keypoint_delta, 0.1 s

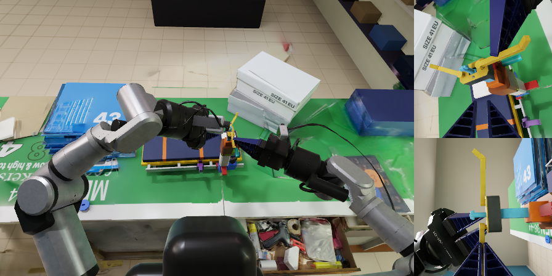R 111 577 418, -88 -1 48, -1 100 0, 5. L 53 579 447, 69 65 32, -11 53 -84, 14. Camera 922, 3 81 59, 100 -4 0

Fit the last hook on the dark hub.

R499501500500487500500513500 L500500501500497502500502495
